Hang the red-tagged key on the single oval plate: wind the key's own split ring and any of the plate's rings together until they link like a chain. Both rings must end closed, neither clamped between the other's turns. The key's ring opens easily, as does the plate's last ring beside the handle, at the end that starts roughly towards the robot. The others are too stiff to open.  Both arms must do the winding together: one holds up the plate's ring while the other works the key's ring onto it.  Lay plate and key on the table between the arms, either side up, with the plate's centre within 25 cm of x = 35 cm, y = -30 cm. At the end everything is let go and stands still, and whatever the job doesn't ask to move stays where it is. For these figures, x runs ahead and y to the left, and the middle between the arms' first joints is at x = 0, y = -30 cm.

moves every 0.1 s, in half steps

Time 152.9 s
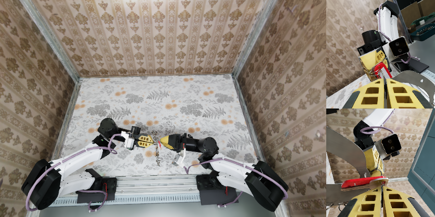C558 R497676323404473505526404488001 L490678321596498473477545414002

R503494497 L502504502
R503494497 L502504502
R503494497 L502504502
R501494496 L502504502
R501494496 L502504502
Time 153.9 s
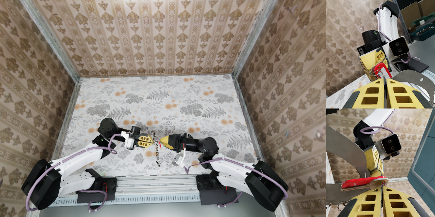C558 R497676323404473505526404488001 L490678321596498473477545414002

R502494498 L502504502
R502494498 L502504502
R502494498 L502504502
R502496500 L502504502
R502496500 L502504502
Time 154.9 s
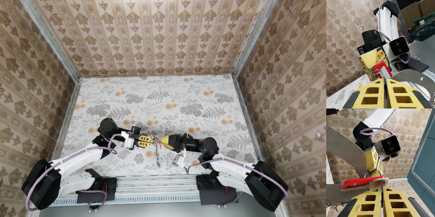C558 R497676323404473504526404487001 L490678321596498473477545414002

L502504502
L502504502
L502504502
L502504502
L502504502
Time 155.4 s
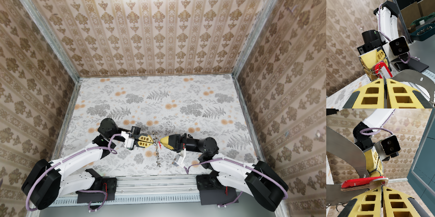C558 R497676323404473504526404487001 L490678321596498473477545414002

L502504502
R501494504502508502500 L502494502500498498499
R505492507501514506500 L503486503501498496499
R502494511498522508500 L501486506498496498499
R500498516496528507500 L499492512492496500499
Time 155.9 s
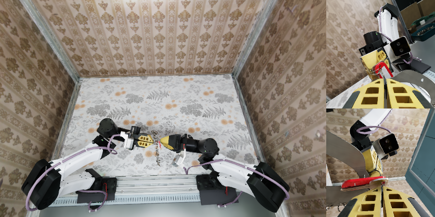C558 R497674322405470507528405486001 L490677320596496473478548415002

R501504523494536507500 L498498516487496505499
R502508527493540505500 L498500518482496506499
R501512531491544504500 L500502520480496508499
R501516533489546502500 L499506522477496509499
R501516533489548502500 L499506522475496511499
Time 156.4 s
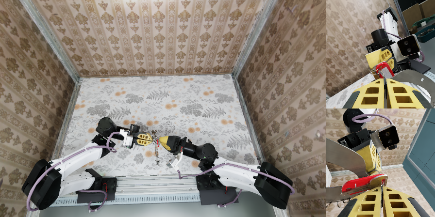C558 R496673324409467525530406485001 L489676322596496474478544413002

R503516533490548500500 L501508525475496511499
R503516531490548500500 L501508523473496510499
R503518531490546498500 L501508525473496512499
R502516529490544498500 L501508521473496510499
R502512527492542498500 L501504521475498511499
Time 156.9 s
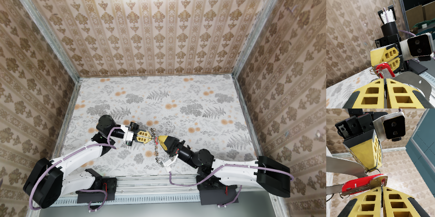C558 R496675327417469546528405485001 L489677325597498476478535409002

R501506525494540499500 L502498519480498508499
R501498523494538499500 L500492518484498507499
R500494520496532499500 L500488516487498503499
R500494516496528499500 L501488515489498504499
R499496512498522498500 L502490511489498502499
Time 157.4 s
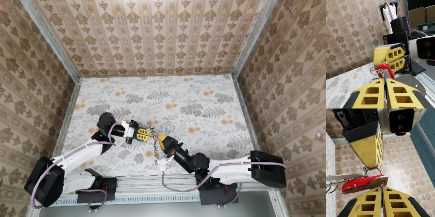C558 R495676329427472563524404485001 L488678328597499478479526406002

R500494508500514498500 L503490507493500503499
R501494506502510498500 L501488504
R499494506502508498500 L501488504
R499494506502506498500 L501490504
R499494506502506498500 L502490502
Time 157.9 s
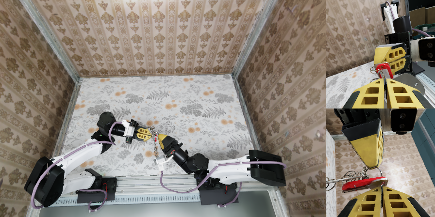C558 R495676330430473566523404485001 L488678328598500478479523405002

R499494506 L502490502
R499494504 L502490502
R499494506 L502490502
R497494503 L502490502
R499494506 L502490502
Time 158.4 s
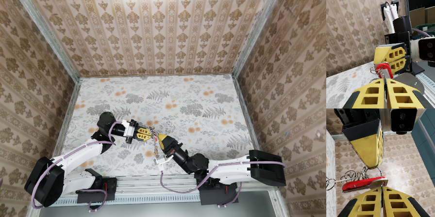C558 R495676330430473566523404485001 L488678328598500478479523405002

R499494506 L502490502
R497494503 L502490502
R497494503 L502490502
R499494504 L502490502
R497494505 L501490504
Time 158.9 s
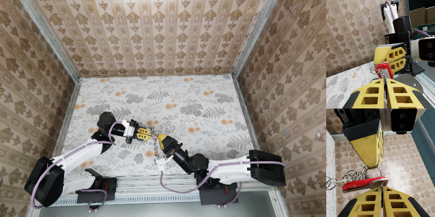C558 R495676330430473566523404485001 L488678328598500478479523405002

R497494505 L501490504
R497494503 L502490502
R497496503 L502490502
R497496503 L502490502
R497496503 L502492502
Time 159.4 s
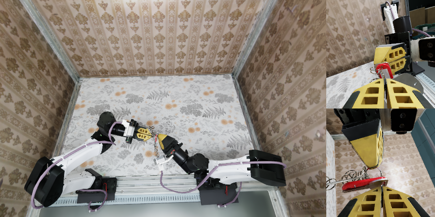C558 R495676330430473566523404485001 L488678329598500478479523405002

R497496503 L502490502
R497496503 L502492502
R497496503 L502490502
R497496503 L502490502
R497496503 L502490502
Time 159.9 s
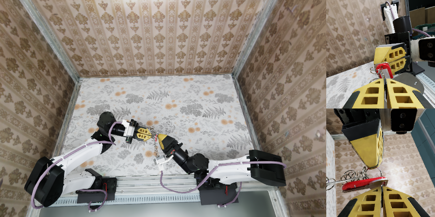C558 R495676330430473566523404485001 L488678329598500478479523405002

R497496503 L502490502
R497496503 L502490502
R497496503 L501492504
R497496503 L501490504
R497496503 L502490502
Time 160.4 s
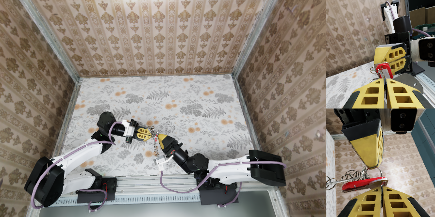C558 R495676330430473566523404485001 L488678329598500478479523405002

R497496503 L502490502
R497496503 L502490502
R497496503 L502490502
R497496503 L502492502
R497496503 L502490502
R497496503 L502490502
R497496503 L502492502
R497496503 L501492504
R497496503 L501490504
R497496503 L502490502
R497496503 L502490502
R497496503 L502490502
R497496503 L502492502
R497496503 L502490502
R497496503 L502490502
R497496503 L501490504
R497496503 L502490502
R497496503 L502490502
R497496503 L502490502
R497496503 L501492504
R497496503 L502490502
R497496503 L502492502
R497496503 L502490502
R497496503 L501490504
R497498503500506500500 L499496504
R497500503496508499500 L499500504496500501499
R497500505494514499500 L499500506493500503499
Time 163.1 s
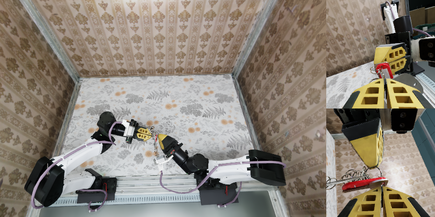C558 R496676330431473567523404485001 L488678329598500478479523405002

R494500509494520499500 L498500508491500504499
R495498513492526498500 L497498514489498504499
R495498515493528496500 L497498514485498505499
R497496514493530496500 L499496514485500505499
R497494514493532496500 L499494514482500506499
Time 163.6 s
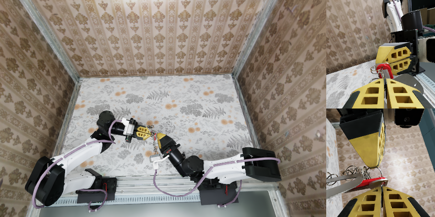C558 R495676331441478578520403488001 L487678331598500480480520404002

R497496514493534496500 L498496516480500506499
R495496513493532494500 L499498514480500508499
R495498513492532492500 L497500514478502507499
R493498513492532492500 L497502514477502509499
R493502513490530490500 L497504514475502509499
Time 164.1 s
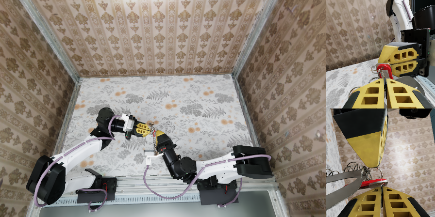C558 R494675334459483590518402490001 L487677334598501481481514403002

R492504510490530488500 L497508512475502511499
R492506510491528486500 L497510512473502510499
R490508510490526481500 L495514511473502510499
R490510510490524479500 L496516509473502510499
R488512510491522477500 L496518509471502510499
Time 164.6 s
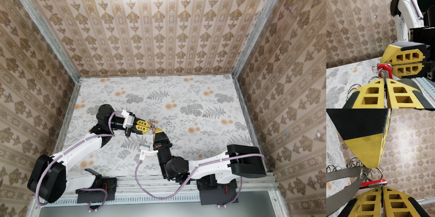C558 R494673336475490596516401494001 L487675336598501482482510402002

R488514508492520480500 L496520507471502510499
R488516508493516478500 L494522507471502512499
R488516506496510481500 L495522503473502510499
R489514504498506483500 L496520501475502509499
R489516504498502483500 L496522501478502507499
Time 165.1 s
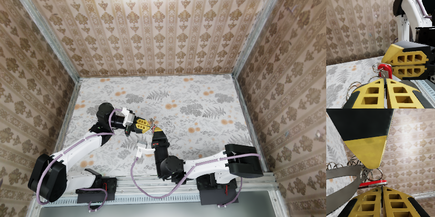C558 R494673337483494598513401496001 L486675337598502482482506402002

R489516502500502484500 L496522499480502508499
R489516502500500484500 L496522499480502508499
R489516502500500484500 L496522499482502508499
R489514502500500484500 L496520499482502508499
R489514502500500484500 L496520499482502506499
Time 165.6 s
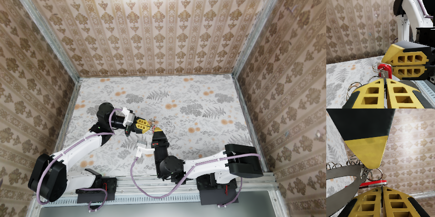C558 R494674337484495599513401497001 L486676337598502482482504402002

R489514502500500484500 L496520499482502506499
R489514502500500484500 L496518499484502507499
R489514502502500484500 L496518499484502507499
R489514502502498484500 L496518499484502507499
R489512502502498484500 L496518499484502507499
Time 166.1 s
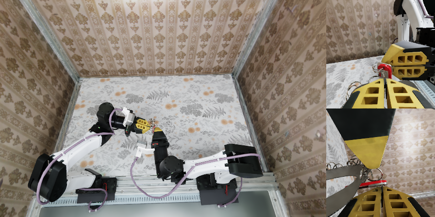C558 R494674337484495599513401497001 L486676337598502482482503402002

R489512502502498484500 L498518500484502507499
R489512502502498484500 L496518499484502507499
R489512502502498484500 L496518499484502507499
R489512502502498484500 L498518500484502507499
R489512502502498484500 L496518499484502507499
R489512502502498484500 L496518499484502507499
R489512502502498484500 L496518499484502507499
R489512502502498484500 L496518499484502507499
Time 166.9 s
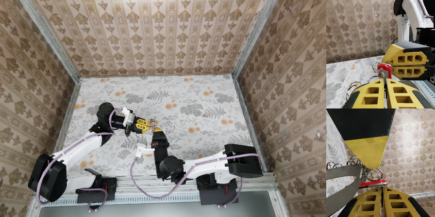C558 R494674337484495599513401497001 L486676337598502482482503402002

R489512502502498484500 L496518499484502507499
R489512502502498484500 L498518500484502507499
R489512502502498484500 L498518500484502507499
R489512502502498484500 L496518499484502507499
R489512502502498484500 L496518499484502507499
R489512502502498484500 L496518499484502507499
R489512502502498484500 L496518499484502507499
R489512502502498484500 L496518499484502507499
R489512502502498484500 L498518500484502507499
R489512502502498484500 L496518499484502507499
R489512502502498484500 L496518499484502507499
R489512502502498484500 L496518499484502507499
R489512502502498484500 L498518500484502507499
R487512501502498484500 L496516499484502507499
R488512499502496484500 L496512499484502507499
R488510499502494482500 L496510499484502507499
R486510499502494482500 L496508499485502505499
R486510497502492480500 L496504499487502505499
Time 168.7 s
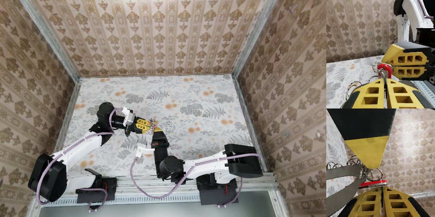C558 R494674337484495599513401497001 L486676337598503482482502402002

R484510496502492480500 L496502499487502505499
R486510497502492480500 L496502499487502505499
R486508497502492480500 L496502499489502504499
R484510496502492480500 L496502499489500504499
R486510497502492480500 L496502499489500504499
R486510497502492480500 L496502499489500504499
R486508497502492480500 L498502500491500504499
R484508496502492480500 L498502500489500504499
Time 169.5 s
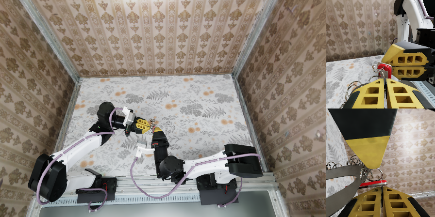C558 R494674337484495599512401497001 L486676337598503481481501402002

R486508497502492480500 L496502499491500504499
R482510496502490480500 L498500500491500502499
R480512496503488478500 L498500502493500503499
R479512495503488476500 L498498502
R477514495504486474500 L498496502496500501499
R475516494504484472500 L498494502
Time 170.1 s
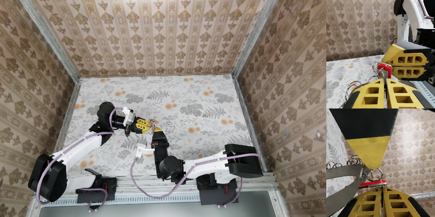C558 R494674337484495599512401497001 L486676337598503481481500402002

R473516494505484470500 L498492502498500500499
R473516494504484472500 L498492502
R472516496504484472500 L498492502
R472516496504484474500 L498494502
R473516494504484474500 L498492502
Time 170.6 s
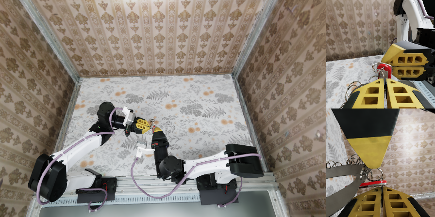C558 R494674337483495598510401497001 L486676337598503481481500402002

R473518494504484474500 L498494502
R474518496503486476500 L498492502
R474518496503488476500 L500494502
R476518497503490478500 L500494502
R478518497502490480500 L502494502
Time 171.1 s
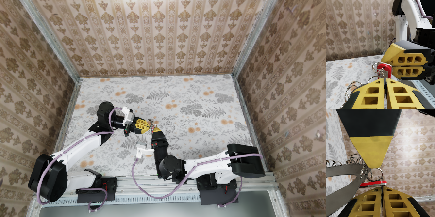C558 R493674337481495598507400496001 L486676337598503480480498402002

R480518496502492482500 L501494504
R482516496502492484500 L503492505
R482516496503492486500 L503492505
R484514496503492488500 L503490505507498497499
R485514495503494488500 L503490505507498497499
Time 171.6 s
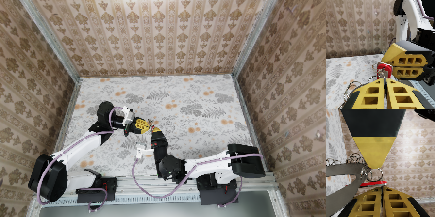C558 R492674337480495598505400496001 L485677337598504481481495402002

R487514495503494488500 L503490503507498497499
R487514495502494490500 L503490503507498497499
R487514495502494490500 L503490503507498497499
R487514495502494490500 L503490503507498497499
R489514495502496490500 L503490503507498497499
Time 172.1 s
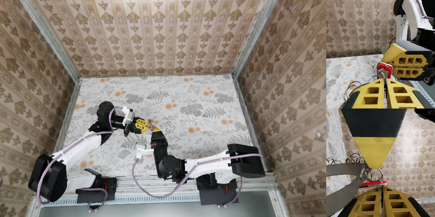C558 R492674337480495598504400496001 L485677337598504481481495402002

R489514495502496490500 L503490503507498497499
R489514495502496492500 L503490503507498497499
R488514497502496492500 L503490503509498498499
R488514497502496492500 L503490503509498498499
R488514497502496492500 L503490503509498498499
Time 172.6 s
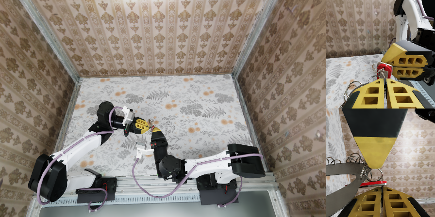C558 R492674337480495598503400496001 L485677337598504481481495402002

R489514495502494492500 L503490503507498497499
R489514495501494494500 L503490503507498497499
R487514495501494494500 L503490503507498497499
R489514495501496494500 L503490503509498498499
R489514495501496494500 L503490503509498498499
R489514495501496494500 L503490503509498498499
R488514497501496494500 L503490503507498497499
R488514497501496494500 L503490503507498497499
R488514497501496494500 L503490503509498498499
R489514495501494494500 L503490503509498498499
R489514495501494494500 L503490503509498498499
R489514495501494494500 L503490503507498497499
R489514495501496494500 L503490503507498497499
R489514495501494494500 L503490503509498498499
R489514495501496494500 L503490503509498498499
R490508498500496498500 L502492502507498497499
R492502498500496502500 L502496502504500499499
R494498499501496506500 L500498500502500498499
R494492499500496510500 L500500500500500500499
R494492499500496510500
R494492499500496510500
R494492499500496508500
R494492499500496508500
R495492497500496508500
R495492497500496508500
R495492497500496508500
R495492497500496508500
R495492497500496508500
R496492499500496508500
R495490497500496510500
R495490497502496511500 L500502498
R495488497501494513500 L500504498498500502499
R495486497501494515500 L500504498
R495486497501494515500 L500504498
R495486497501494515500 L500504498
R495486497501494515500 L500504498
R495486497501494515500 L500504498
R495486497501494515500 L500504498
R495486497501494515500 L500504498
R495486497501494515500 L500504498
R495486497501494515500 L500504498
R495486497501494515500 L500504498
R495486497501494515500 L500504498
R495486497501494515500 L500504500
R495486495501494515500 L502506502498498502499
R493486494501494515500 L501506504
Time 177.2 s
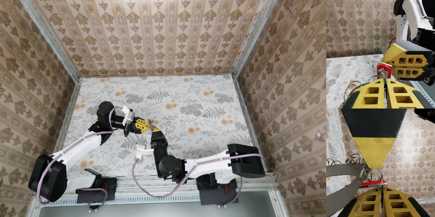C558 R492674337480495598504400496001 L485677337598504481481495402002

R494486492501494515500 L503506507498496502499
R494486492501494515500 L502506509498494502499
R495488493501494513500 L502506511498492502499
R503490497499500512500 L502508511497492503499
R505490497499502512500 L502508511497492503499
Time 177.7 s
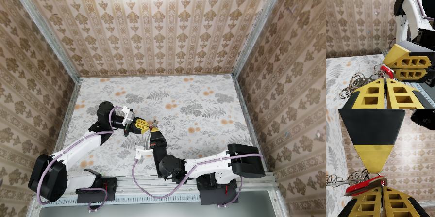C558 R491674337476494597505400495001 L485676337598503481481494402002

R505490497499502512500 L502508511497492503499
R507490497499502512500 L502508511498492502499
R507490497499502512500 L502508511498492502499
R507492497497502512500 L502508511497492503499
R505494497498502510500 L502510511497492503499
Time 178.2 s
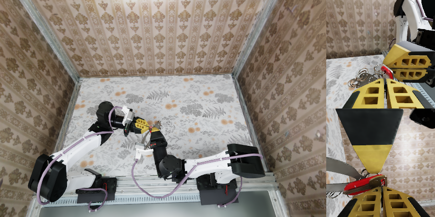C558 R491673337476494597507400495001 L485676337598503481481495402002

R505494497498502508500 L502512511497492503499
R505494497498502508500 L502510511497492503499
R504496499499502506500 L502510511497494503499
R504496499 L502512509497494503499
R504498501 L502512511495494503499
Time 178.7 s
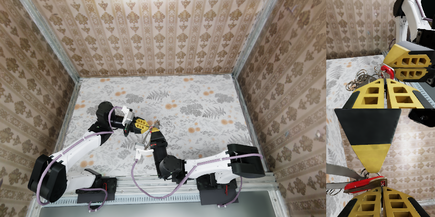C558 R491673336476494597508400495001 L485676337598503481481496402002

R504498501 L502512511497494503499
R504498501 L502512511497494503499
L502512511495494503499
R504498501 L502512511495494503499
L501512513495492503499
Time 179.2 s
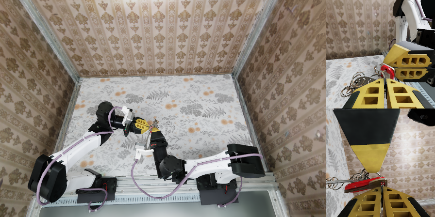C558 R491673336477493597509401496001 L485675337598503481481496402002

L501514513495492505499
L501514513495492505499
L502514511495494505499
L502514511495494505499
L502514511495494503499
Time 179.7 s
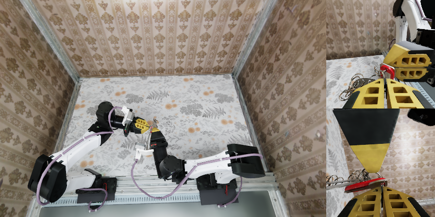C558 R491673336477493597510401496001 L485675337598503480481496402002

L502514511495494505499
L502514511495494505499
L501514513495494505499
L501514513495494505499
L501514513495492505499
L501514513495492505499
L501514513495492505499
L502514511495494505499
L502514511495494505499
L502514511495494505499
R500502502500500498500 L500510508497496503499
R498506502501500496500 L501506506498496502499
R497508503500500492500 L501504504500498500499
R495510503500500490500 L500500502502500498499
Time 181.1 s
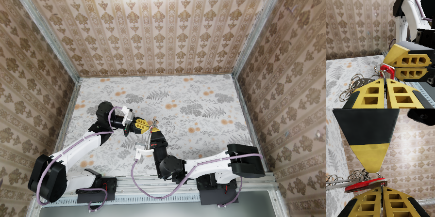C558 R491673336477493597510401496001 L485675337598503481481496402002

R495510503500500490500
R495510503500500490500
R495510503500500490500
R495510503500500490500
R495510503500500490500
R495510503500500490500
R495510503500500490500
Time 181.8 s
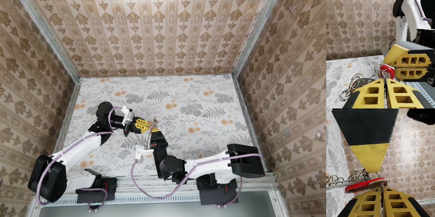C558 R491673336477493597511401496001 L485675337598503481481497402002

R495510503501500488500
R496510501500500490500
R496508501500498492500
R496508499501498494500
R496506499
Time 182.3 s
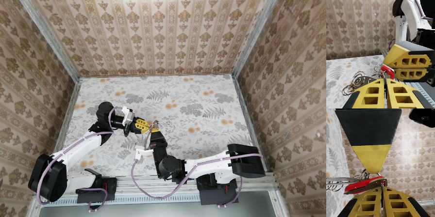C558 R491673336477494597508400496001 L485676337598503480480496402002

R496506499 L500496502
R498504500 L500498502
R498504500 L500498502
R498504500
R498504500
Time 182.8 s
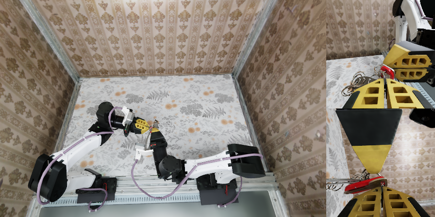C558 R491673336477494597507400496001 L485676337598503480480496402002

R498504500
R498506500
R498506500
R498506500
R498506500
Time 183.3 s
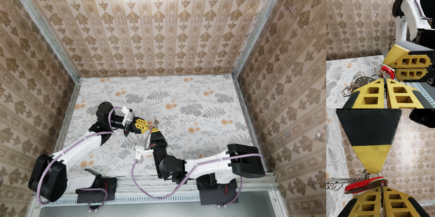C558 R491673336476494597507400495001 L485676337598502480480497402002

R498506500
R498506500
R498506502
R500504500
R500504500
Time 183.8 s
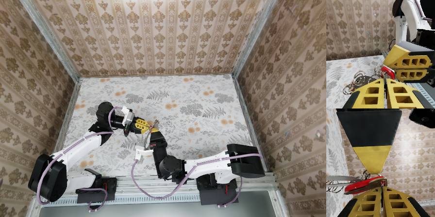C558 R490673336476494597508400495001 L485676337598503480480497402002

R500504500
R500504500
R500504500
R500504500
R500504500
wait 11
R500500500
hold
L500500500
hold
hold
hold
hold
hold
hold
hold
hold
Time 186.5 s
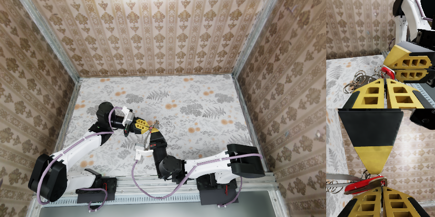C558 R490674336476494597506400495001 L485676337598503480480496402002

hold
hold
hold
hold
hold
R502496500
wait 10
